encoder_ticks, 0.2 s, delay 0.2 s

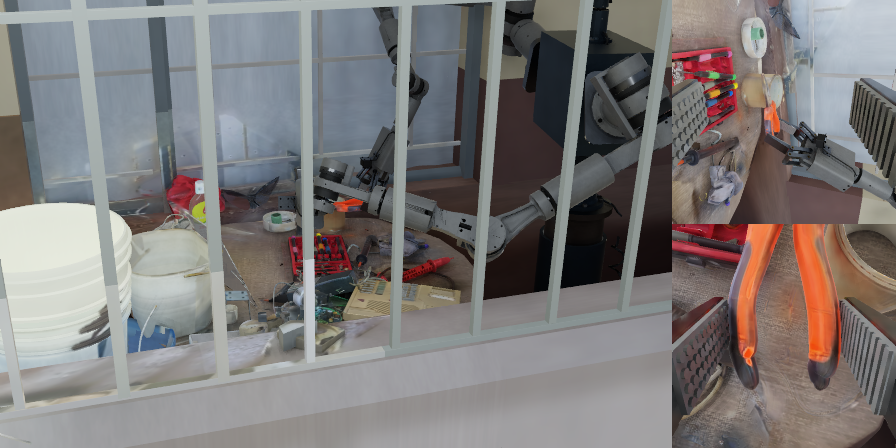R joints 2 66 -20 -110 47 57 109, 437 -210 92, 46 11 -88, 24 -97 0, 54. L joints 30 80 -78 -50 -99 70 -19, 605 109 226, 8 -94 -33, -1 -33 94, 70. Camera 666 1770 871, -8 -92 -39, -100 8 0
2073,2804,1825,799,2586,2700,3283,54,2389,2956,1166,1483,916,2844,1834,70

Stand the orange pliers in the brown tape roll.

2078,2806,1823,807,2597,2701,3251,13,2389,2956,1166,1483,916,2844,1834,71
